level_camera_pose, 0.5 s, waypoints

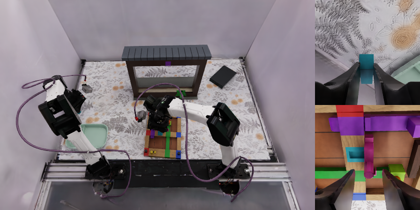R 3 891 393, -24 97 1, 9 2 100, 39. L -473 885 508, 19 97 17, 72 -1 -70, 20. Camera 949, -2 86 51, 100 2 0
R501723348476597501509502600039 L382721377519597517572499430020

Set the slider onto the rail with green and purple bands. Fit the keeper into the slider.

R502714348475597501509501600039 L382721377519597517572499430000
